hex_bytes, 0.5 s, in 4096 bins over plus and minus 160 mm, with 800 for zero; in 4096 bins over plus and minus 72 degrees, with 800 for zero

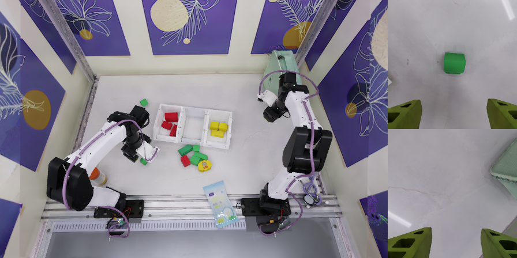R 353 811 550, 4 96 29, 74 -23 64, 40. L -236 833 372, 0 100 1, -54 1 -84, 55. Camera 946, -1 86 50, 100 1 0

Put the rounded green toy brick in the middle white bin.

80080080080080080090B8068178C57CE81E812676
